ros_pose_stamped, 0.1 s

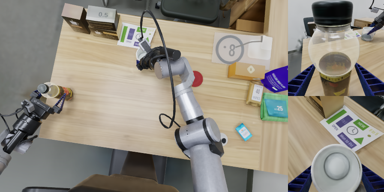R 583 42 67, 43 49 -76, 75 -67 -1, 90. L 333 430 123, 91 -40 -14, -40 -92 0, 90. Camera 282 1 908, 10 1 -99, 15 -99 0
right_pose: {position: {x: 0.5831, y: 0.0422, z: 0.0672}, orientation: {x: -0.857, y: -0.382, z: -0.314, w: 0.145}}
right_gripper: {position: 0.0901}
left_pose: {position: {x: 0.3330, y: 0.4296, z: 0.1226}, orientation: {x: 0.739, y: -0.155, z: 0.641, w: 0.134}}
left_gripper: {position: 0.0898}

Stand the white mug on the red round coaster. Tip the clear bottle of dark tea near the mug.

right_pose: {position: {x: 0.5840, y: 0.0402, z: 0.0662}, orientation: {x: -0.858, y: -0.384, z: -0.312, w: 0.140}}
right_gripper: {position: 0.0500}
left_pose: {position: {x: 0.3330, y: 0.4287, z: 0.1217}, orientation: {x: 0.740, y: -0.155, z: 0.641, w: 0.134}}
left_gripper: {position: 0.0480}
